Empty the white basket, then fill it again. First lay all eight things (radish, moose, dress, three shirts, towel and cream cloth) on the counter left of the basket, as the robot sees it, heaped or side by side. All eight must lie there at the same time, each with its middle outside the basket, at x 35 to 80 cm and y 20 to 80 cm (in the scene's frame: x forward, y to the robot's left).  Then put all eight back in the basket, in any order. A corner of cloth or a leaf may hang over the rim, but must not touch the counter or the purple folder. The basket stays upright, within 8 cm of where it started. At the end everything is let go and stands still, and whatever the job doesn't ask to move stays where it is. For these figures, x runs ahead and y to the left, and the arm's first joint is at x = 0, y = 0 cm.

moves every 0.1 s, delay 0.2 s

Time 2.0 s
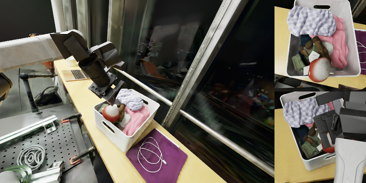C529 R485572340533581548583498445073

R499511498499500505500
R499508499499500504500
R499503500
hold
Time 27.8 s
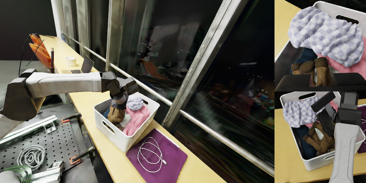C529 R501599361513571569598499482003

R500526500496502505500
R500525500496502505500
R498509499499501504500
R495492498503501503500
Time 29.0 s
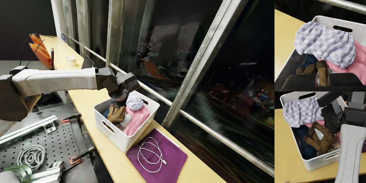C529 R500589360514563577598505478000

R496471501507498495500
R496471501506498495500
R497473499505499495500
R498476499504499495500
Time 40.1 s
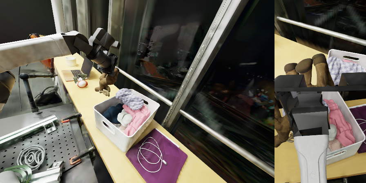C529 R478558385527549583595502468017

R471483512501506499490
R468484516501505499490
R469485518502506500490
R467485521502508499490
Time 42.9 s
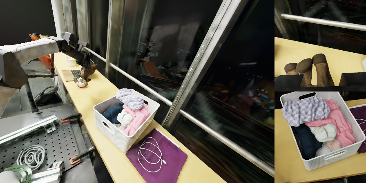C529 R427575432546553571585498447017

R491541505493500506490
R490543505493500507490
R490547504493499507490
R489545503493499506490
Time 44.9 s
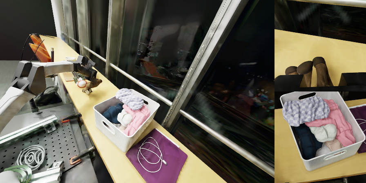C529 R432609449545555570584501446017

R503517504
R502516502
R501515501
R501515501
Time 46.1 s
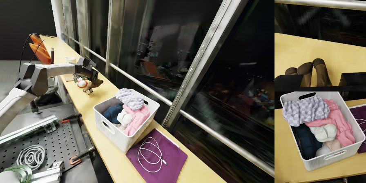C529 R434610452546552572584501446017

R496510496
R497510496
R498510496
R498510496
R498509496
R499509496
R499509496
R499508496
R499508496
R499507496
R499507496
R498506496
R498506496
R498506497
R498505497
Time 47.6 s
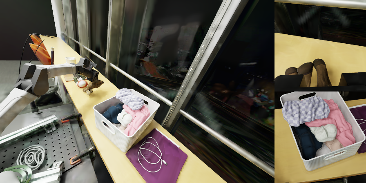C529 R435611451546552571584500445017

R497504498
R497504498
R497504498
R497503499
R497504499
R497503499
R496504499
R496503499
R496503499
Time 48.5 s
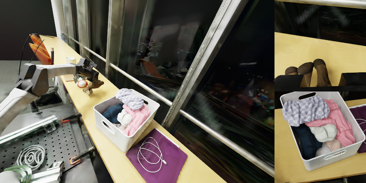C529 R435612451547553571583500445017

R496503499
R496511499
R496519499
R495517500500498501524
R491512501500497501524
R486505503500496501522
R490479514508498500500
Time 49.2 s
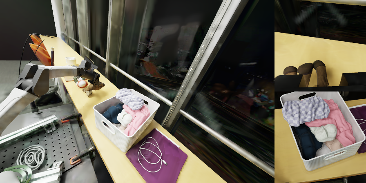C529 R437619448548556567582498443028

R495463518513499499500
R495463518513499499500
R496464517512499499500
R496449517514499498500
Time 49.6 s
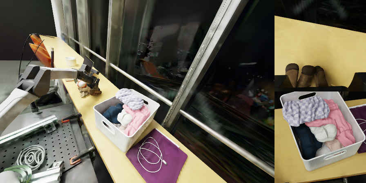C529 R435626446546562564583494445040

R497434516515499498500
R500413514517500495500
R506417512517501495500
R513425509517503495500
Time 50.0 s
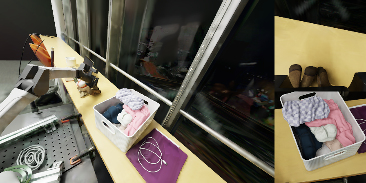C529 R432624447544561566585496448040

R517412506519504493500
R517420506517504493500
R518426505516504494500
R531418495516505495500
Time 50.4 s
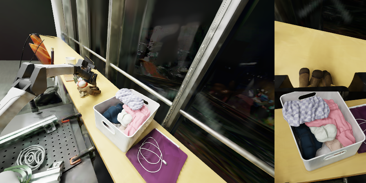C529 R429616449543558569586497450040

R530425494515505495500
R526429496515504495500
R537423489514505495500
R535435489512505496506
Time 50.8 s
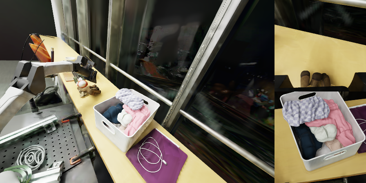C529 R430608449543556571587497450040

R543442481510505497506
R549444476509505498505
R541445481509505498500
R544447478508505498500
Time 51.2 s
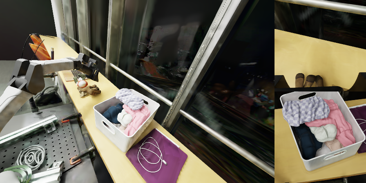C529 R435603445543556571586497450046

R534451485508504498500
R536451481508503498500
R543446477509503497500
R550444472509503497500
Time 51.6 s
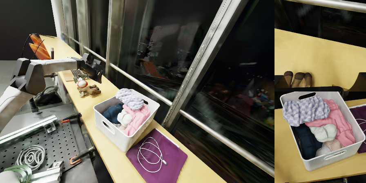C529 R443603439542560568586498449046

R544445477510504496500
R534450484510504496500
R532455483508503496507
R536458479507502496507
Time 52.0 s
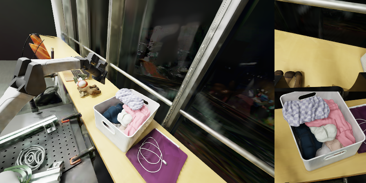C529 R453599431541562566585499447046

R543456473507502496500
R544452476509504495500
R549448473510505494500
R547446473510504493500
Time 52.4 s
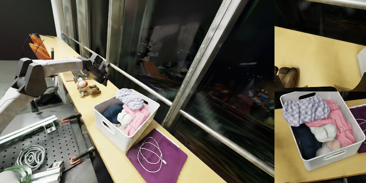C529 R458600426538566565586501449053

R546446472510502493500
R540446478511502492500
R542446476511502492506
R544445475512502491506
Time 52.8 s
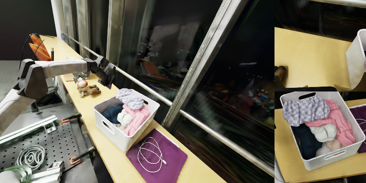C529 R468600418537568563585502448053

R547445472512502491505
R542446476512503490500
R543447474511503489500
R543448473511503489500
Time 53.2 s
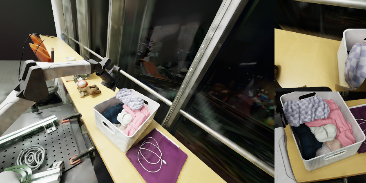C529 R477598411536568564585503448059

R547449471511502489500
R543452473511503489500
R547451470511504488507
R547451472512504487507
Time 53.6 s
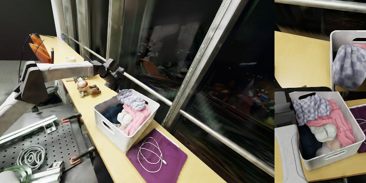C529 R485596404536566566586505449059

R545450474512503487505
R543450476512503486500
R535451484511503486500
R532451488512502486500
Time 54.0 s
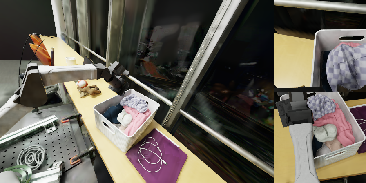C529 R494596396536565566585506447067

R530451490512502486500
R531451489512503486500
R532452487511504486500
R532454486510504486500
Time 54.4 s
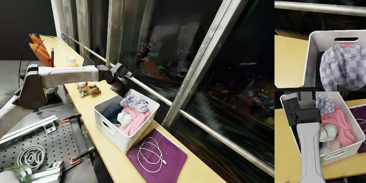C529 R498595393536563569585507448067

R530454488510504486500
R529455489510504486500
R529455489510504486500
R528456489509504486500
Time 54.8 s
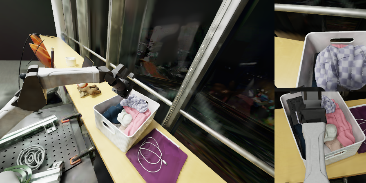C529 R501594390537562570585508448067

R526457490509504486500
R524457492508504487500
R523458493508504487500
R522458493508504487500
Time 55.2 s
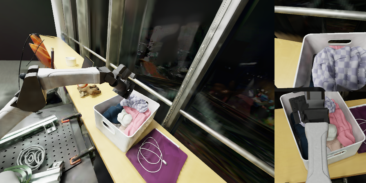C529 R502594389537560571585507448067

R522458493508504487500
R520460493507504488500
R515463496506503489500
R510471499505502491500
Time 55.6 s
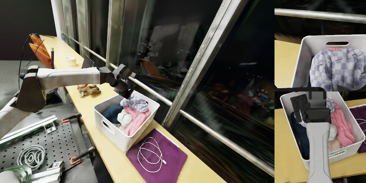C529 R505592388540558571585506448067

R505481502503501494500
R502494502
R500506502
R499511501498500503500
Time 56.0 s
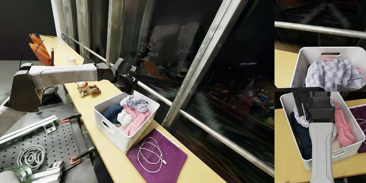C529 R508581387546549574584501446067

R498511501498500503500
R498511501498500503500
R498513501498500503500
R498513500498500503500
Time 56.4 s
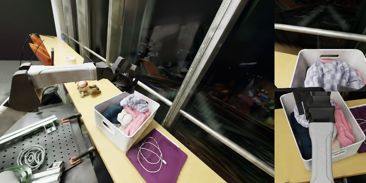C529 R509580387548548574584500446067

R499513499498500503500
R499513499498500503500
R499512500498500503500
R499511500
R500510500
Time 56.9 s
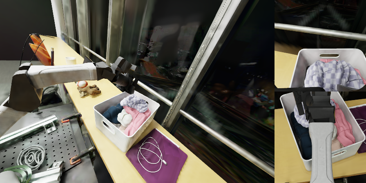C529 R509580387548549573584500445067

R500506500
R500502500
hold
hold
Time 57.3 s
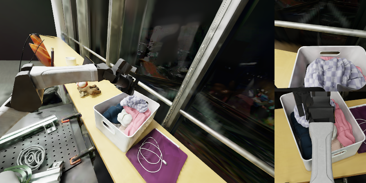C529 R509583387547551573584501445067

hold
R511508501502498499500
R521516501504496498500
R530525504506494496500
R537527502508494495500
R531515501508495494500
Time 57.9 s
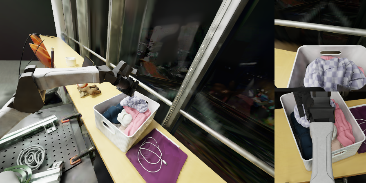C529 R510587388545551574585502447067

R523507505508495493500
R516501510507495493500
R512503515506495493500
R511510515505496494500
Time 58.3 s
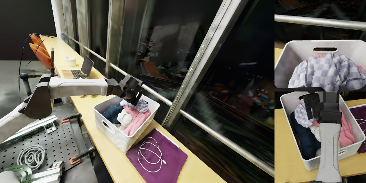C529 R519598387543548576586504449067

R509514515504497496500
R508514515503497496500
R505511512503497497500
R504509509502498498500
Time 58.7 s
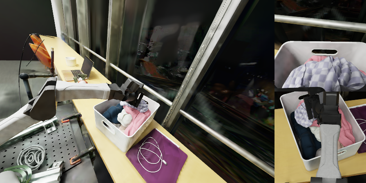C529 R522602389544545578587502450067

R502508508501498499460
R500508507501498500460
R499508506501498501460
R499508505501498501460
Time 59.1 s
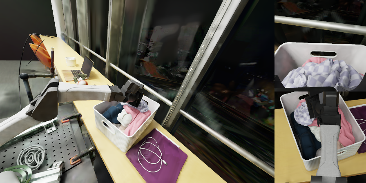C529 R524603390545542579587500450053

R499507505501498501460
R499507505501499501460
R498497503502499501490
R497486501503499500490
